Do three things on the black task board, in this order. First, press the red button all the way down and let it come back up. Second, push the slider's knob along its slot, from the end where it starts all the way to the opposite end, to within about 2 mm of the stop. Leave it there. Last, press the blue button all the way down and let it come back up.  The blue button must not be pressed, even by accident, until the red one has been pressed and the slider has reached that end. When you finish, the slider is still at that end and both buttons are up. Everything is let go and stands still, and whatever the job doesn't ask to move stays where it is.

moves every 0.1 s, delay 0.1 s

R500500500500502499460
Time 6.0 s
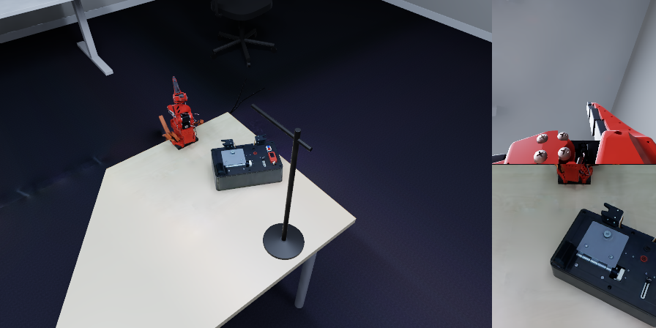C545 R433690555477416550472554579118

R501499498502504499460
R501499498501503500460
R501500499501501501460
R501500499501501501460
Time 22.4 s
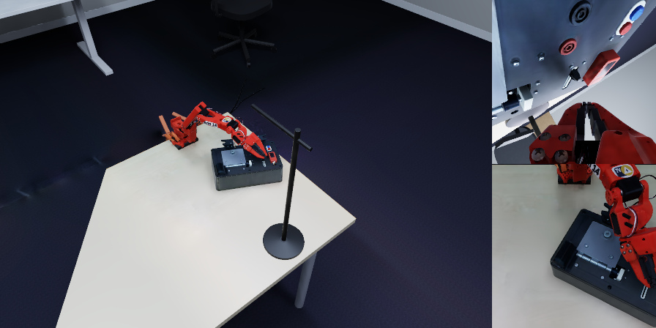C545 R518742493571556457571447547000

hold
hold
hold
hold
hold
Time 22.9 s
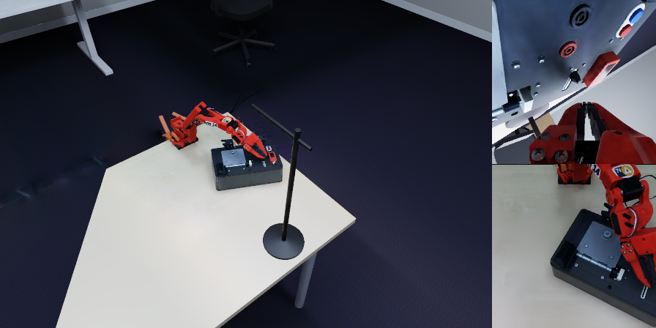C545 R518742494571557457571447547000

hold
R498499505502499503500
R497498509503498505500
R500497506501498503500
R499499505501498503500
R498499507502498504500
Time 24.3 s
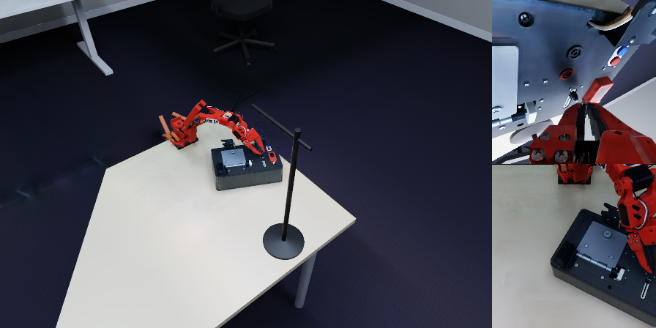C545 R516744501563571467576454546000

R500503502501499502500
R500503503
R500502501
R500503500501500501500
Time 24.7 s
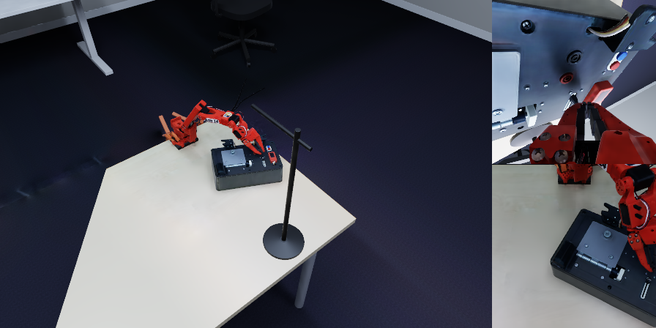C545 R515745502562572468576455547000

R501504500
R500506500501500502500
R501505499
R501505499
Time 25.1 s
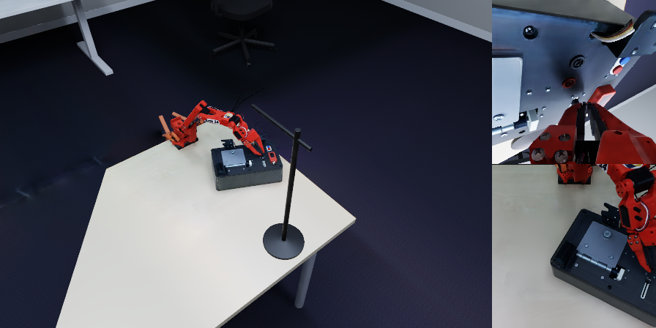C545 R515746502561573469577456546000

R500505500
R500504499500500501500
R500503500
R501503500
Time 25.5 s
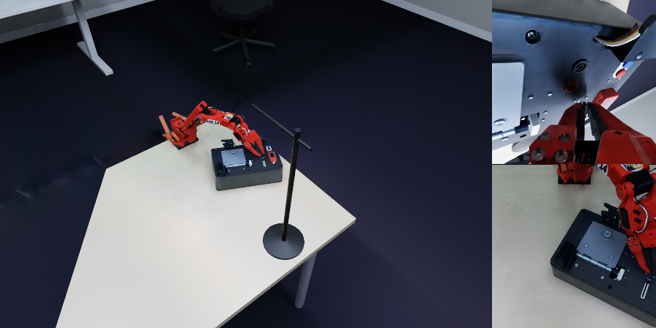C545 R515748502559574469578457546000

hold
hold
hold
hold
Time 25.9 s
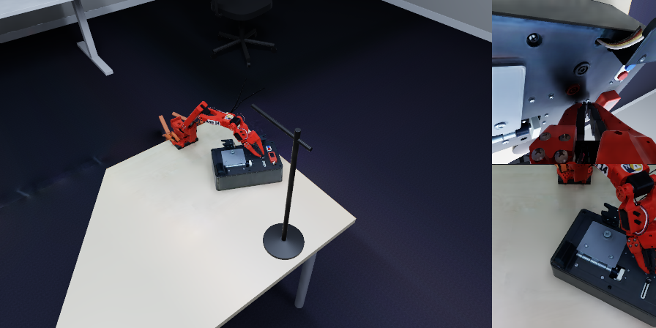C545 R515748502559575470578457546000

hold
hold
hold
R499501495500501500500
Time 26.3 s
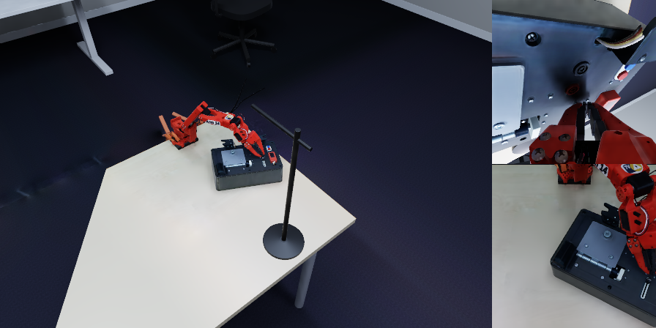C545 R515748502559575470578457546000

R498504491500503499500
R498503494
R498502492499502499500
R500502490498502498500
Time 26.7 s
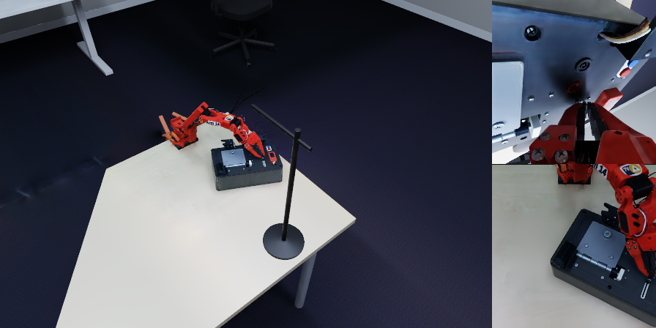C545 R516748501560574468578456545000

R499502490499503498500
R499501490499503498500
R499501489498503497500
R499501489498503497500
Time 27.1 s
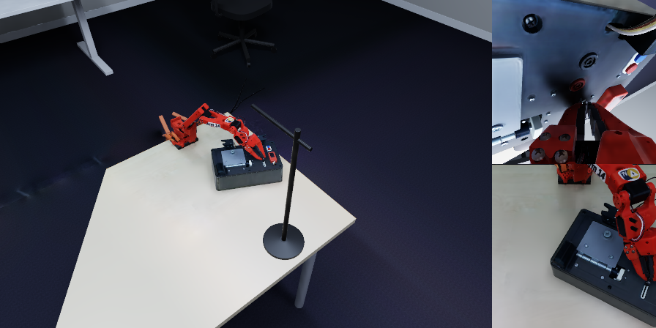C545 R517749498561571466577455545000

R499501491498503497500
R498500492499503498500
R498500492499502498500
R498501491499502498500
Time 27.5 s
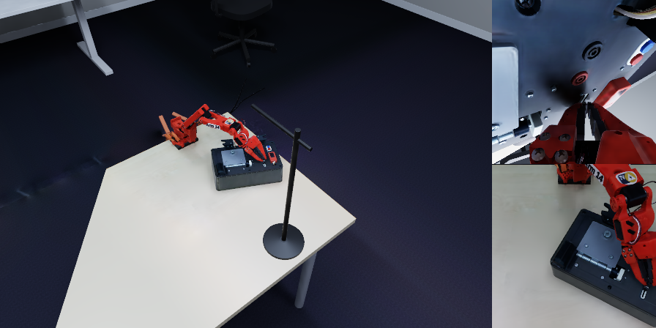C545 R517749496564568463576452544000

R498500491499502498500
R497502492499502499500
R497501491499503498500
R498501492499502498500
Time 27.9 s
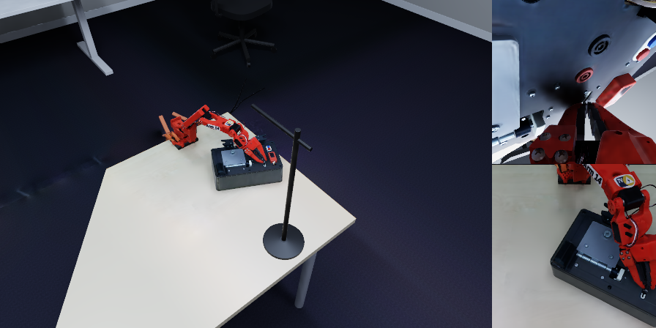C545 R518749494565566462575451544000

R498501492499502499500
R498500492499502498500
R498501492499502498500
R497501492499502498500
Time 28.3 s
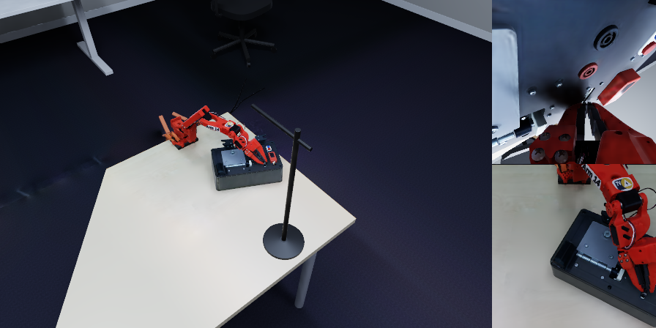C545 R518749493566563460575450544000

R498501492499502498500
R498500491498503498500
R497500491499503498500
R496501492
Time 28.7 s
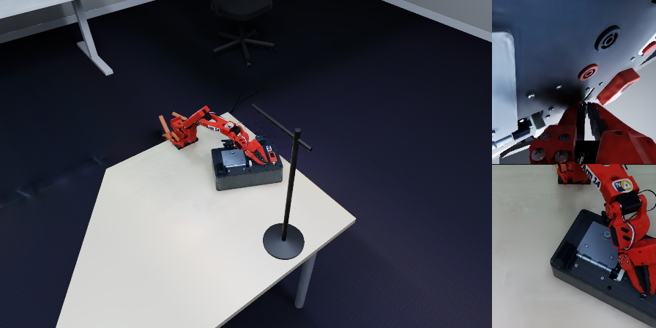C545 R519749492567561459574449545000

R496500492
R496500492
R496501493
R495501492
R496500493
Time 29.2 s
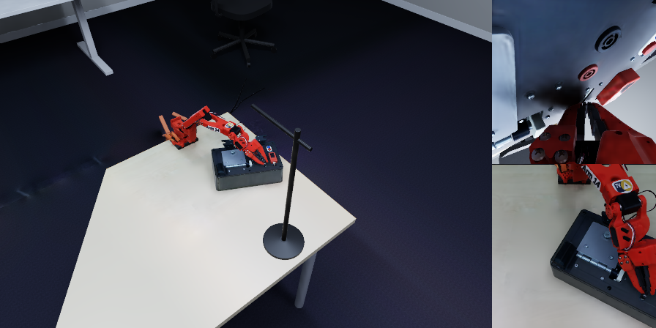C545 R519749492568561459573449545000

R496501494
R497501496
R497500496
R497501497
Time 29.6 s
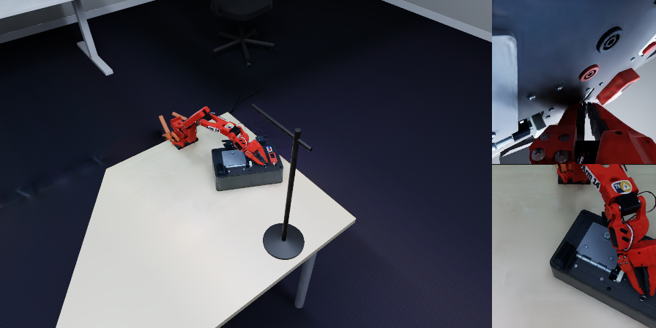C545 R519749492568560458573449544000

R498501498
R498500498
R499500499
hold
hold
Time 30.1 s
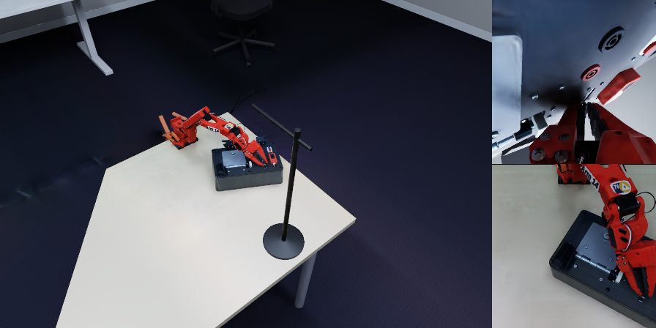C545 R518749491568560457574448544000

R500496504500499501500
R501492510501497502500
R502486512501497501500
R504482516500496500500
R508481525501493500500
R512482534502490501500
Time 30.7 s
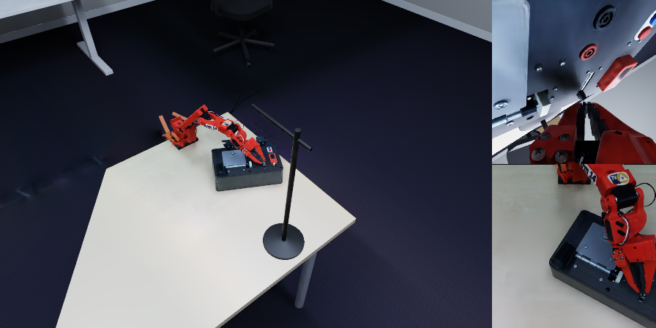C545 R516745491565562457575449541000

R514488534501489501500
R514492530500490500500
R513494528501491500500
R512496528501491501500
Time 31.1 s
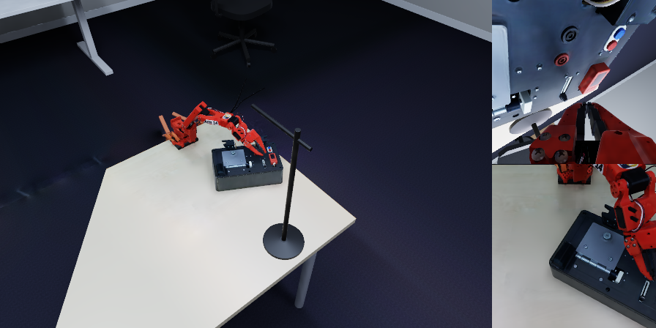C545 R517741497567564462574450545000

R512497527501491501500
R512497526500491500500
R511500525500492500500
R511498524500492500500
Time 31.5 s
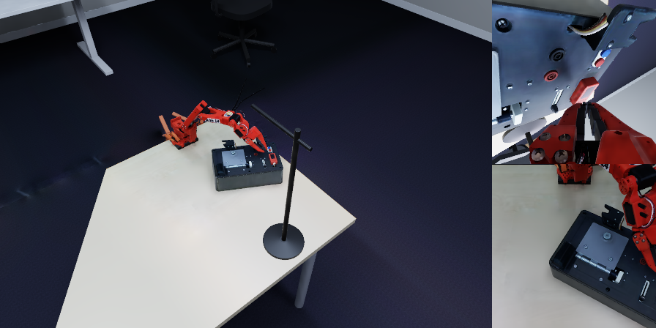C545 R518742502567567467573451547000

R510499523501492501500
R510498522500493500500
R509497520500493499500
R509499520500493500500
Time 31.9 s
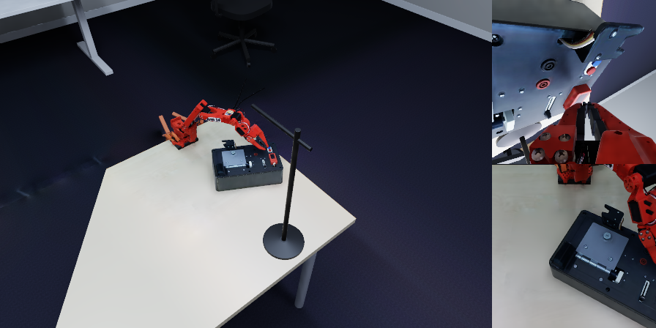C545 R520742505567567469572451549000

R509501520500493500500
R509501520500493500500
R508501520501494501500
R509501519501494501500
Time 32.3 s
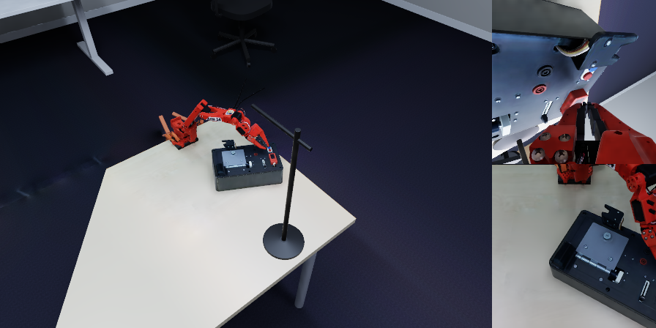C545 R520742507568568471571451550000

R509500519500493500500
R508500519500493500500
R509500520500493500500
R509499520500493500500
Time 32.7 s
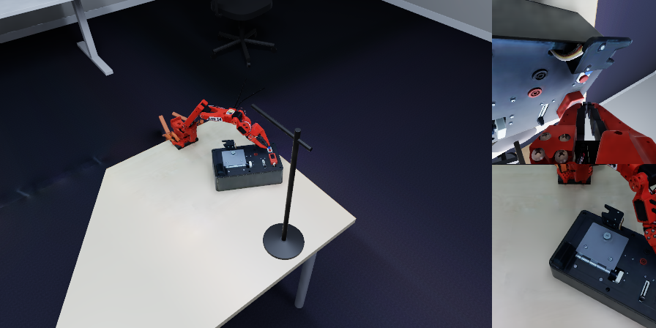C545 R521742508568568472570451551000

R508500519500493500500
R508502519500494500500
R508501520500493500500
R508501520500493501500
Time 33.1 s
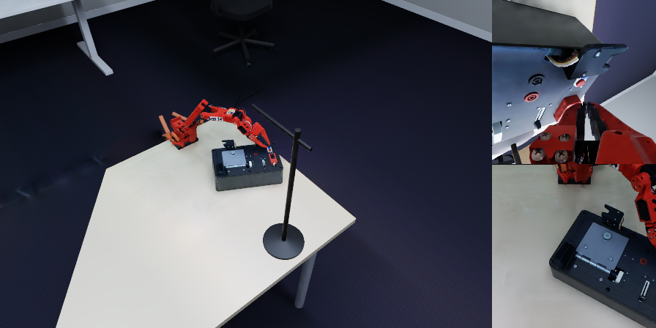C545 R522743509568568473570451552000

R508501520500493501500
R507501518500494500500
R507500517500494500500
R507498516500494500500
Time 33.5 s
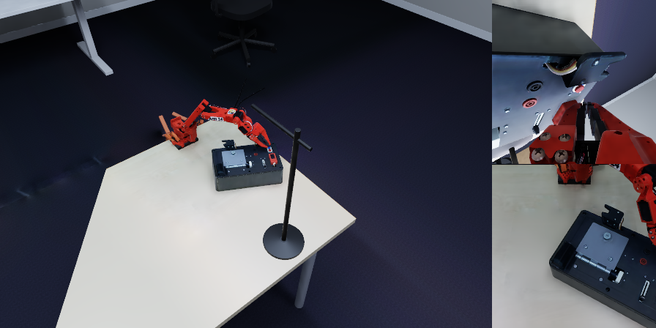C545 R522744510568569474570451553000

R507498516500494499500
R507499516500494499500
R506498517500494500500
R504499510500497500500
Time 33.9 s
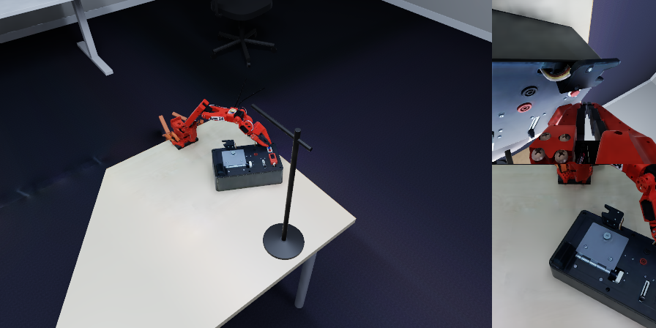C545 R523744512568569476568451554000

R502499506
R501499504
R501499502
hold
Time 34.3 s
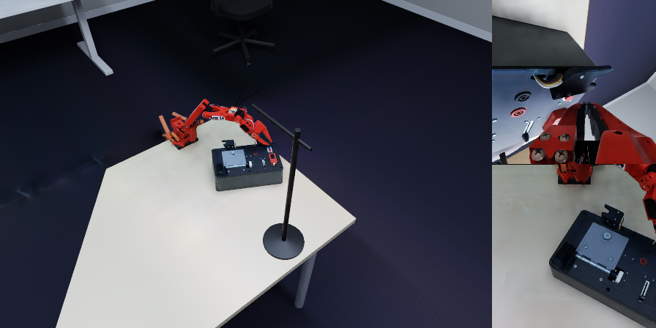C545 R524744514569569477567451556000

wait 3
R500503500
R500504501500500501500
R500505501
R500505500501500502500
R500506500
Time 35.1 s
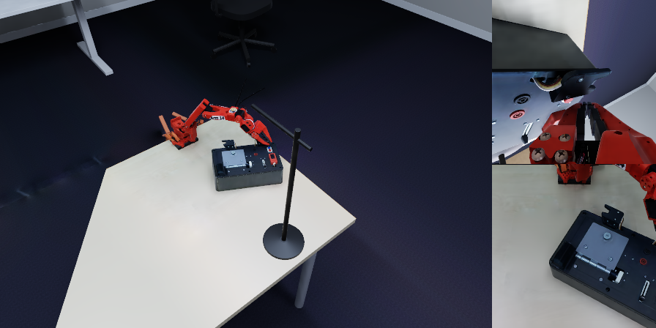C545 R524745515568570478567452556000

R500506500501500502500
R500505500
R500505499
R499505499
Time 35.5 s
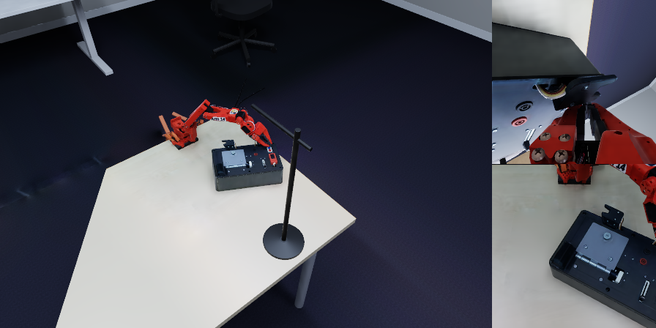C545 R524747515567571478568452556000

R498505500
R498505499500500500500
R498505499
R498505499
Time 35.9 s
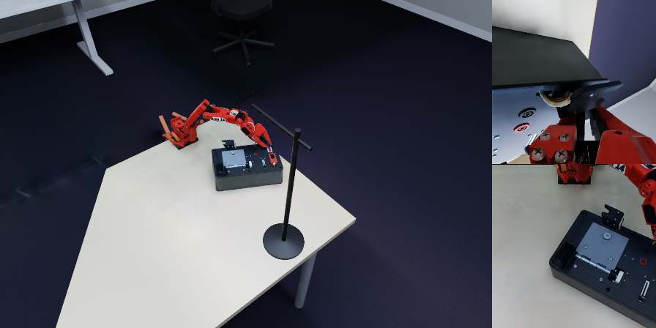C545 R524748515567571478568452556000

R497506499
R497506499
R497507500
R496508499
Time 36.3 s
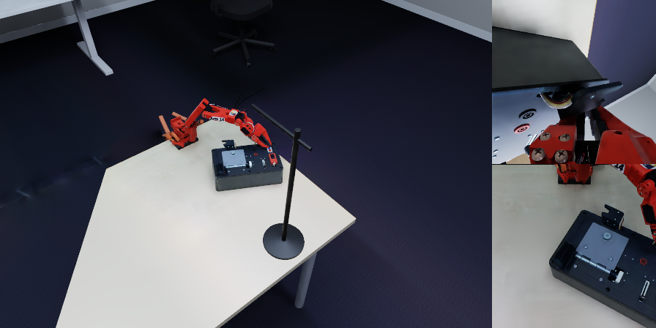C545 R524748515569569478567451556000

R496508499
R496509499
R497509500
R496508500501500503500
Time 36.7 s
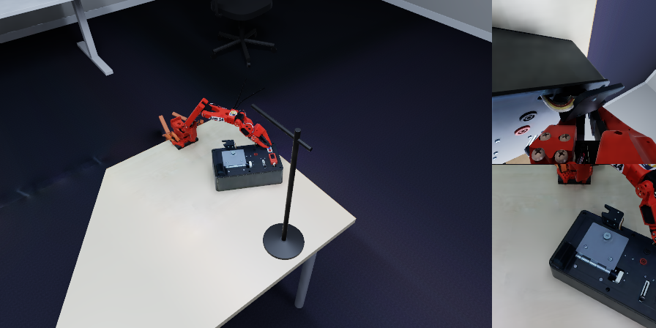C545 R524749515570568477566451556000

R497507500
R497508499501500503500
R497507500
R497506500
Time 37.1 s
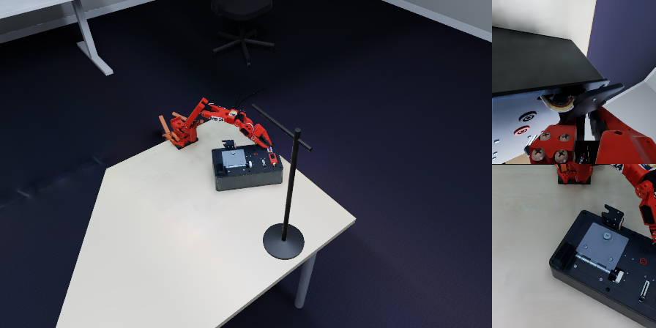C545 R524749515570567477566450556000

R498506500
R498504500
R498504500
R498504500
R499503500
R499502501
R499502500
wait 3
R499503500
R500504500
R500506500
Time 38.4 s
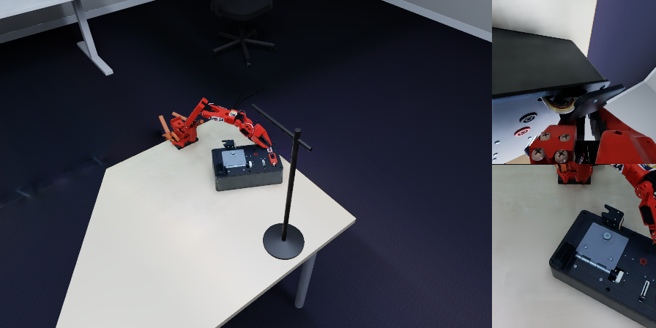C545 R524749515570567477566450556000

R500507500
R499506500
R499506501
R498506501
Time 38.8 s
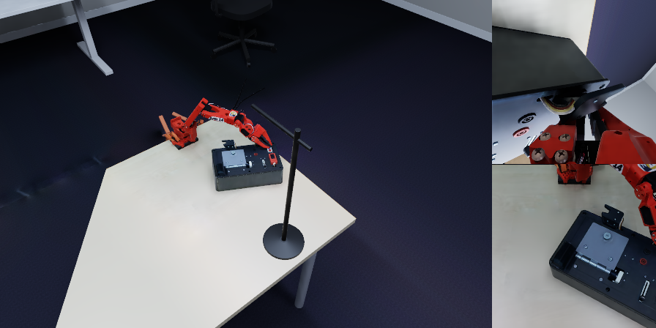C545 R524749514572566477565449557000

R498506501
R498507501
R499506501
R498506501
R498506500
R499506501
R501493499
R503480498501501503500
R504471498499501497500
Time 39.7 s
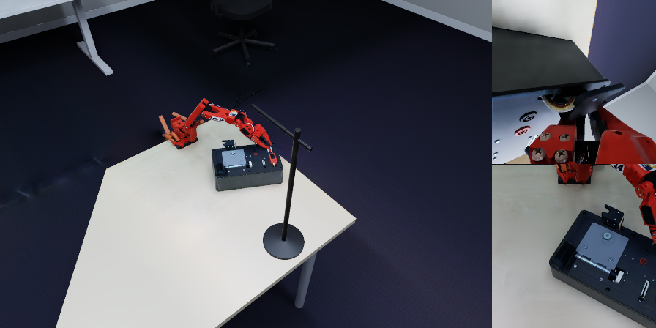C545 R524749515568570478568452556000

R505463498496500489500
R503455500495500487529
R500451501495500487529
R495455503496500490540
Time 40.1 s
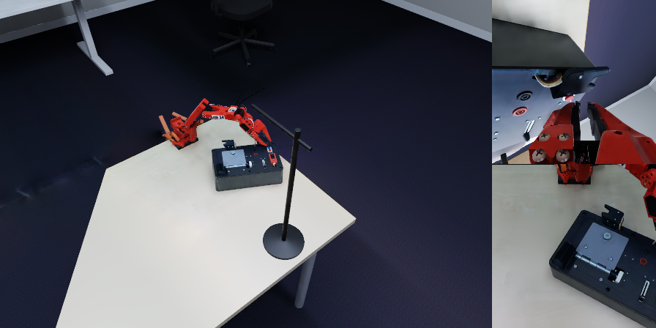C545 R523742515568570478568452556016

R492457504497500491540
R491460505497500492540
R490464505497499493540
R492469504498500493540
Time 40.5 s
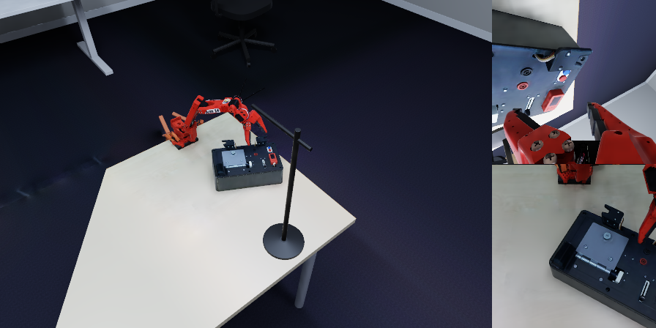C545 R518733516569569477567451556072

R494473503498500494539
R498477502498500493525
R502479500497500491511
R503480500497500491500
